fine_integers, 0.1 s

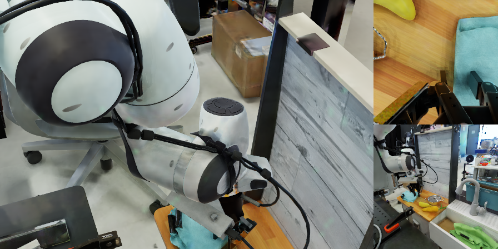R 579 178 21, 3 -6 -100, -49 87 -7, 31. Camera 296 -405 886, 25 72 -65, 95 -33 0
57933,17763,2121,-7843,30222,-1041,3141

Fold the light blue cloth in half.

57970,17793,2123,-7843,30211,-1036,0
